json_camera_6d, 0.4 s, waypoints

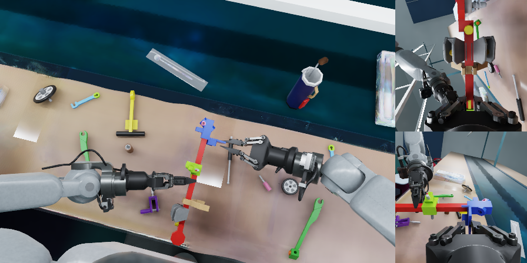R 72 34 919, -89 -21 40, 25 -97 6, 14. L -13 132 913, 99 2 13, -13 4 99, 14. Camera 1060, 0 -29 -96
{"right": {"position": [0.072, 0.034, 0.919], "rotation": [-0.373, -0.156, -0.915, 0.250, -0.966, 0.063], "gripper": 0.014}, "left": {"position": [-0.013, 0.132, 0.913], "rotation": [-0.013, 0.999, -0.038, -0.129, 0.036, 0.991], "gripper": 0.014}}

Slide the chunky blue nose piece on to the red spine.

{"right": {"position": [0.148, 0.066, 0.897], "rotation": [-0.421, -0.260, -0.869, 0.340, -0.933, 0.115], "gripper": 0.013}, "left": {"position": [-0.013, 0.131, 0.913], "rotation": [-0.012, 0.999, -0.037, -0.129, 0.035, 0.991], "gripper": 0.000}}
